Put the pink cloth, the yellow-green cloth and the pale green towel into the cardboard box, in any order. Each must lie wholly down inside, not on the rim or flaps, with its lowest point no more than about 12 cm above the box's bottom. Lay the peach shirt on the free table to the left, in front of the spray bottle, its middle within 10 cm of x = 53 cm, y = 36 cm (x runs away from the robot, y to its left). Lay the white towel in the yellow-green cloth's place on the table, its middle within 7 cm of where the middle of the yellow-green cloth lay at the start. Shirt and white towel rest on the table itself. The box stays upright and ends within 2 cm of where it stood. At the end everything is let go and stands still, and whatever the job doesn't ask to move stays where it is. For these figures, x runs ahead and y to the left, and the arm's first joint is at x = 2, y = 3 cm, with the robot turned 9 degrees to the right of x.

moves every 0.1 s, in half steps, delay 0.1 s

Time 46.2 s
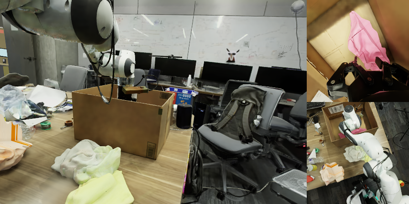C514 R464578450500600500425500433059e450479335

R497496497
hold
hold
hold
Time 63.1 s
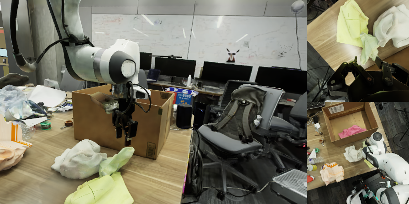C514 R477577377500600499435500576059e449431297

R502578515
R502570515
R502556515
R500546515
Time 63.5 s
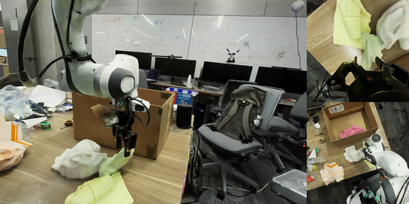C514 R478587377500600499435501576059e451436304

R500530515502498501460
R498518514502498501460
R498510514502498501460
R498504514502498501460
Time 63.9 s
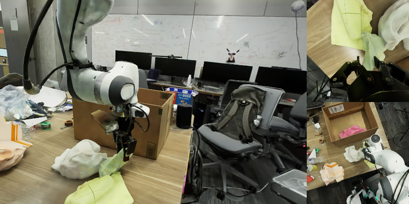C514 R478591377500600499435501576041e452439307

R497504510502498501464
R498506506502498501475
R498506506502498501477
R499506504502498501477
